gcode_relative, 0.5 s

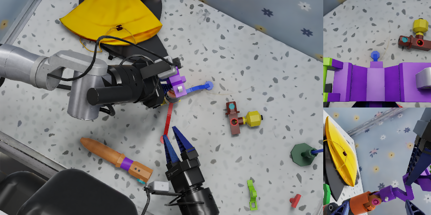R 315 -56 242, 59 81 -6, 39 -21 89, 60. L 432 4 273, 52 -47 -71, -68 -73 -1, 14. Camera 191 -101 1317, 16 9 -98, 48 -87 0

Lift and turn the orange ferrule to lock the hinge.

T1 G91 G1 X13.7 Y-0.9 Z-17.3 A12.4 B15.9 C1.9 S59.8
T2 G91 G1 X0.0 Y0.0 Z0.0 A0.0 B0.0 C0.0 S0.0
